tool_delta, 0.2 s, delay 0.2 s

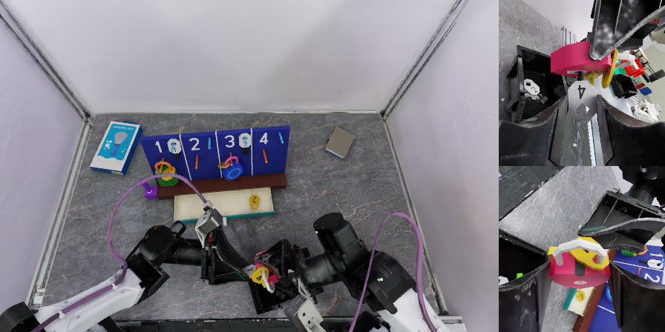R 49 652 83, -87 46 -19, -49 -68 55, 66. L -4 677 93, 100 0 -7, -5 -69 -72, 34. Camera 877, 1 88 47, 100 -1 0

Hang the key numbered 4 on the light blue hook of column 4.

R499501498499499502459 L490500494501497503466
